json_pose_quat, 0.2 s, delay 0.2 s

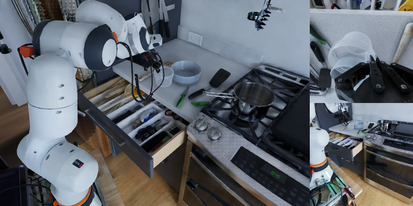R 572 413 93, 40 -1 -92, -23 97 -11, 5. Camera 77 -434 720, 37 65 -66, 87 -49 -1
{"arm": {"position": [0.572, 0.413, 0.093], "rotation": [0.202, -0.127, 0.971, -0.029], "gripper": 0.005}}

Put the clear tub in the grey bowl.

{"arm": {"position": [0.611, 0.421, 0.164], "rotation": [0.193, -0.130, 0.972, -0.028], "gripper": 0.000}}
